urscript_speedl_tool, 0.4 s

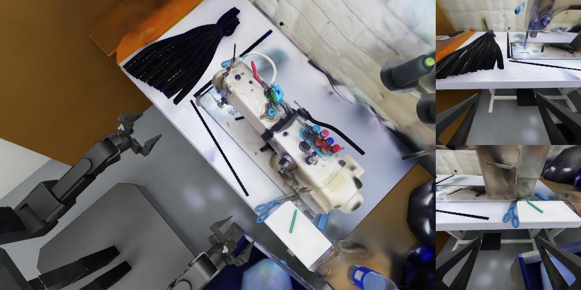R 72 932 -81, 70 37 61, 66 -2 -75, 99. L -233 928 263, 69 37 62, 67 -2 -74, 99. Camera 980, 0 98 21, 100 0 0

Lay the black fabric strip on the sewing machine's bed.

speedl(in_tool([0.038, -0.055, 0.028, 0.28, -0.24, -0.27]), a=5) # right
rq_move(141) # right
speedl(in_tool([0.046, 0.025, 0.039, -0.31, -0.23, 0.33]), a=5) # left
rq_move(143) # left
